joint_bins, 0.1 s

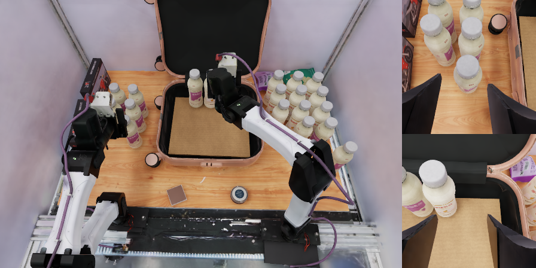R joints 43 100 89 -13 38 12, 433 -37 273, 94 4 -33, 6 -100 6, 59. L joints 3 38 44 -28 0 1, 264 322 247, 92 5 -39, 5 -100 -1, 57. Camera -189 -25 961, 51 6 -86, 10 -100 -2

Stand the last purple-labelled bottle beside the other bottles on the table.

132 147 153 124 131 128 171 128 128 128 128 128 128 166
